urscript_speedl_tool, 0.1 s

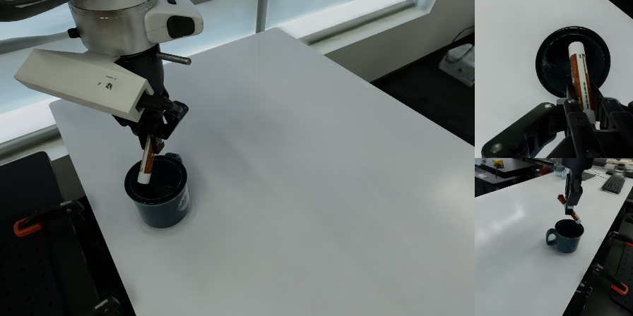R -126 342 332, 0 100 0, -93 0 37, 17. Camera 506, 1 75 66, 100 -2 0

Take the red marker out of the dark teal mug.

speedl(in_tool([-0.003, -0.003, -0.003, 0.00, 0.00, 0.00]), a=5)
rq_move(255)
